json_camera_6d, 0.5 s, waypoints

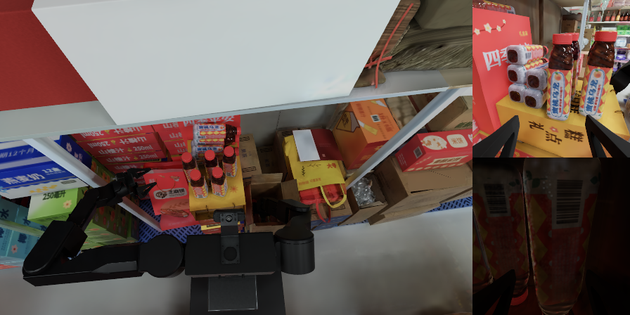R 128 344 1597, -24 55 80, -97 -7 -23, 70. L -344 78 1057, 89 -41 20, 45 78 -43, 67. Camera 1699, -2 -46 -89
{"right": {"position": [0.128, 0.344, 1.597], "rotation": [0.068, 0.834, -0.547, -0.969, -0.075, -0.234], "gripper": 0.070}, "left": {"position": [-0.344, 0.078, 1.057], "rotation": [-0.019, -0.469, -0.883, 0.453, 0.783, -0.426], "gripper": 0.067}}

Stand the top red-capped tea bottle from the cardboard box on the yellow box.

{"right": {"position": [0.126, 0.347, 1.599], "rotation": [0.075, 0.835, -0.544, -0.966, -0.075, -0.249], "gripper": 0.072}, "left": {"position": [-0.344, 0.078, 1.057], "rotation": [-0.018, -0.470, -0.883, 0.452, 0.784, -0.426], "gripper": 0.068}}
